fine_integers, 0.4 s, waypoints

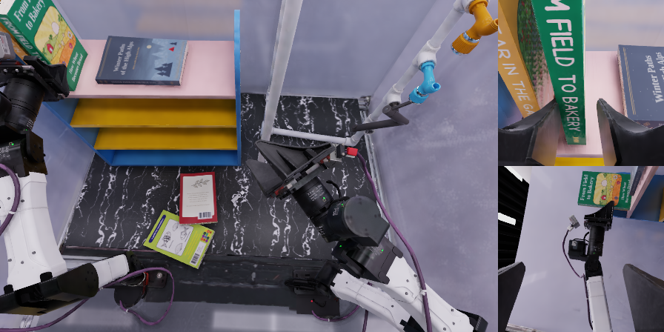R 192 -60 496, 77 61 20, 14 14 -98, 96. L 398 406 481, 100 7 5, 7 -100 0, 36. Camera -28 -41 903, 44 0 -90, 4 -100 2
19250,-6020,49591,-12591,6296,-7306,9626,39773,40609,48113,-21334,-774,-22397,3608

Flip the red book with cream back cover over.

19246,-6020,49598,-12595,6286,-7316,9543,34404,40376,49538,-20977,-601,-22715,4362
